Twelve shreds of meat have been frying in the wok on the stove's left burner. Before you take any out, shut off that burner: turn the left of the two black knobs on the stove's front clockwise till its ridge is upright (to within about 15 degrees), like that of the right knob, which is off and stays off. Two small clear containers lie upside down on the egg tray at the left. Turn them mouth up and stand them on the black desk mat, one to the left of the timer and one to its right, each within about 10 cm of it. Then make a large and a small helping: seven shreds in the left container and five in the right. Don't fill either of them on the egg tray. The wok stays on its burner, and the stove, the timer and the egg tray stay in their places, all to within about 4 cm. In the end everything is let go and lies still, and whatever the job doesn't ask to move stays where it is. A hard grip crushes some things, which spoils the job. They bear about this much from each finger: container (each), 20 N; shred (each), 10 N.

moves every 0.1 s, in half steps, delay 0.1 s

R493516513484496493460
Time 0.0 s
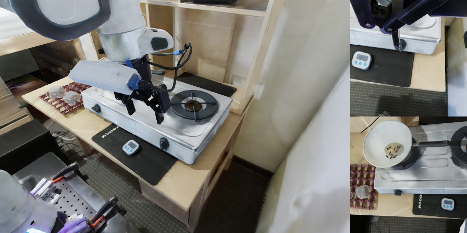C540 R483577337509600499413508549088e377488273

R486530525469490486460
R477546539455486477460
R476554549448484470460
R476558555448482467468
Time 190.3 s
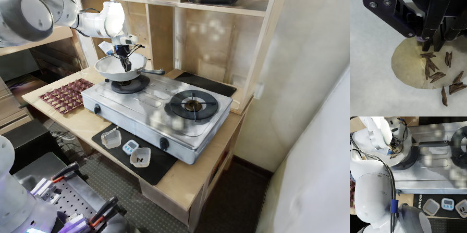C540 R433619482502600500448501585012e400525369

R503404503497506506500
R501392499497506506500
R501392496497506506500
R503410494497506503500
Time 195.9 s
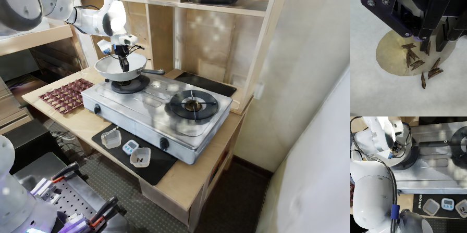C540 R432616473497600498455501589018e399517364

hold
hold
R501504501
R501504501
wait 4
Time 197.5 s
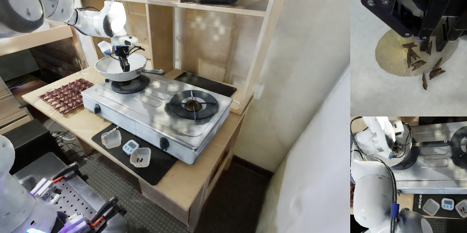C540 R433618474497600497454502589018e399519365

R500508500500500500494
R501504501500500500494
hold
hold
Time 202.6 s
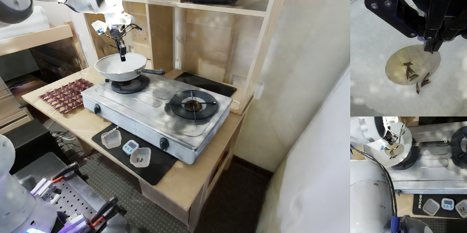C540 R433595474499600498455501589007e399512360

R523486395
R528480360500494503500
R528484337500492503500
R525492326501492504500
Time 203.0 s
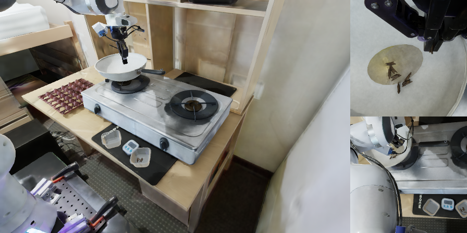C540 R438594463500600498454502589007e399504352

R522508323503492503500
R522522326503492503500
R522536332503492503500
R522542337503494503500
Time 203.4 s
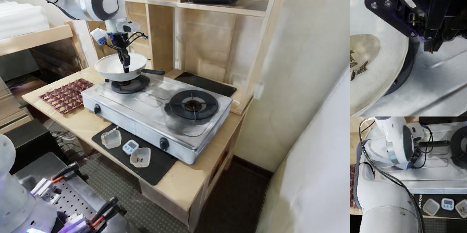C540 R445595439500600498452502588007e400492335

R523546345503494503500
R528548349504494501500
R532548353504494501500
R536546355504496501500
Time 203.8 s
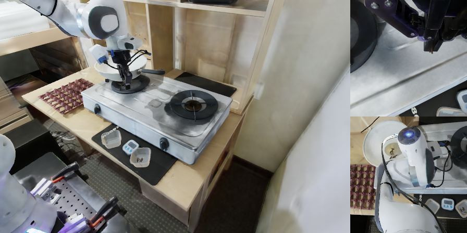C540 R449604416500600497450502586007e401487321

R537544356504496501500
R539542357507496501500
R540542359507496501500
R542542360506498500500
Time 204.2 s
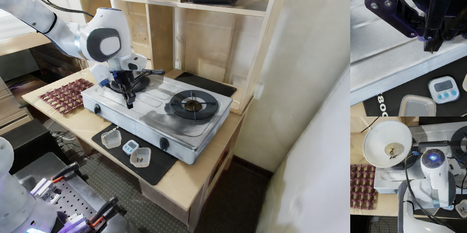C540 R454614394499600497448502585007e403484310

R540548370506498500500
R540554379506498500500
R539562397506496500500
R537566410
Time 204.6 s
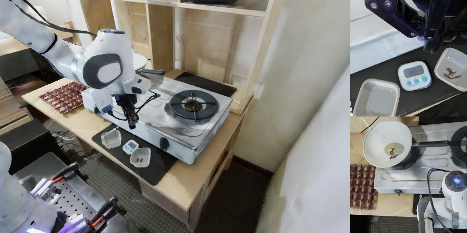C540 R459623374499600498447501585007e405484302

R536564431
R537564444
R537558458
R538552468
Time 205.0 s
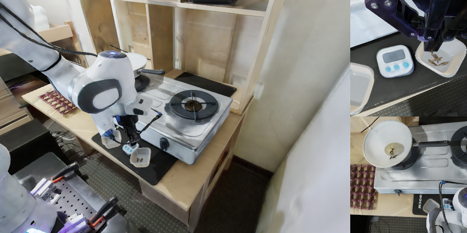C540 R460633363498600501445498584007e406484302

R538540476
R538530485
R534518492
R531508497
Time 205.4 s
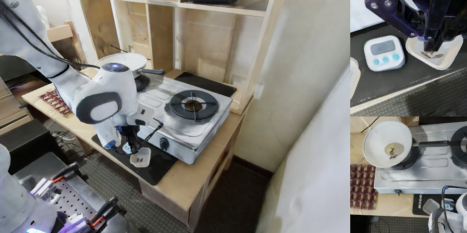C540 R461638359498600500445499583007e408485308

R530502502
R527500504
R527498504
R527500504
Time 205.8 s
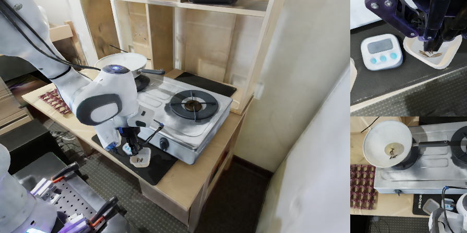C540 R462639358498600500445499583007e408485310

R527500504
R523500503
R517500500
R507500499
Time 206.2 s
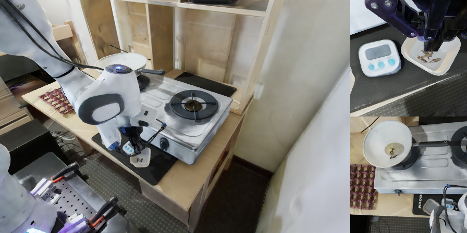C540 R464639359499600500446499584007e408485311

hold
hold
hold
R497498500
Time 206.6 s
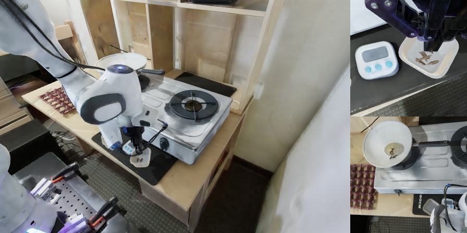C540 R465640359500600500446500584007e409486313

R497498500
R496498501
R496498501
R496498501
R496498501
R496498501
R496498501
R496498501
R497498500
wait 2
R497512500
R497526500
R497536497
R503544494
R510544493496498493500
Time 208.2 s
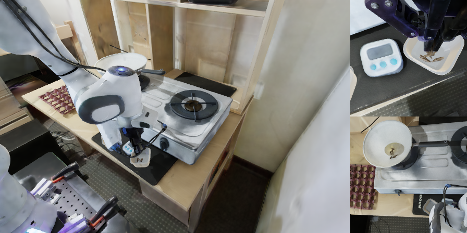C540 R463641360496600502446497584007e408486314

R516540493496498493500
R518530493497498492500
R520522494497498492500
R521516496497498492505
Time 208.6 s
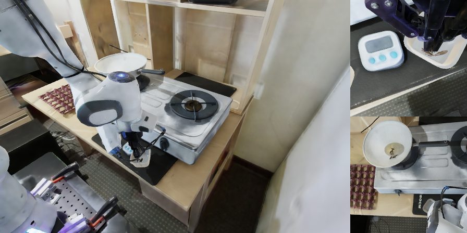C540 R462645359496600501446497584007e409487319

R520512497497500492505
R520510497499500493500
R520510497499500493500
R514480494497500494500
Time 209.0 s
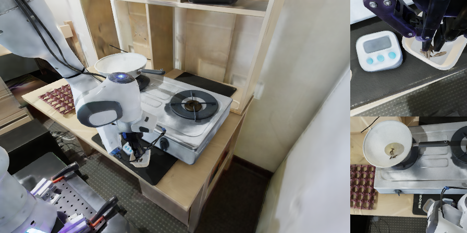C540 R463645359497600501446497584012e409488320

R509448494
R500400508
R483362523
R464346558506502506500
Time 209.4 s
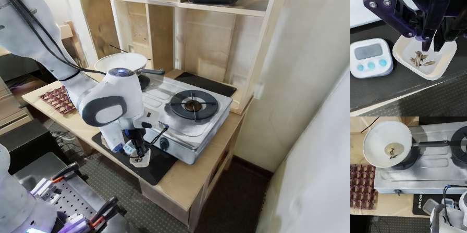C540 R467640359502600497444503583012e409486314

R457344582507502504500
R450366603504502504517
R446390619500500503517
R444418628496500501514
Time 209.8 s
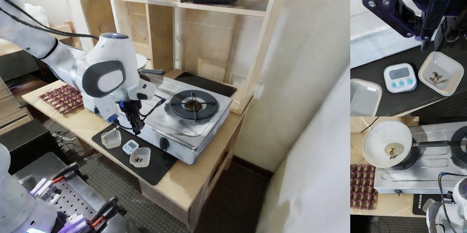C540 R463619372500600502443498582019e405484296

R444436637493502501505
R447446640493502501500
R453452640492502500500
R457454641490504501500
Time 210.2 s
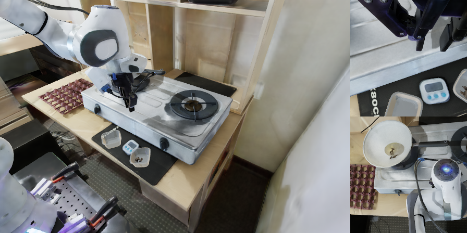C540 R455608393500600504441497580029e403484300

R460456641490504501500
R461454645492504500500
R463454647492504500500
R463456647490504499500
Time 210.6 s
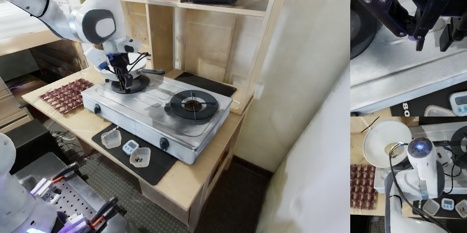C540 R448600414499600504440496580029e402485313

R463460650490504499500
R462468653490504499500
R464478657490504499500
R465490658490502499500
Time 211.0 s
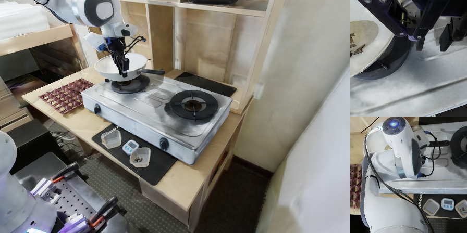C540 R441594436499600504438496579029e399489329

R467500662492502497500
R468510661492502497500
R470518660492502497500
R477534644492504497500
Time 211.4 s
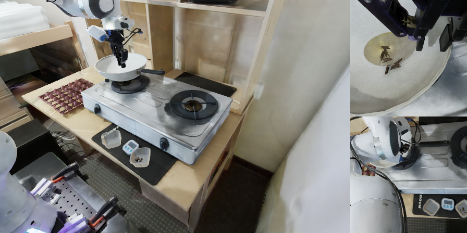C540 R434595459498600503436497577029e397499347

R482546630494504497500
R492562598494504497500e518608592
R498568572494504497500
R503562545494506497500
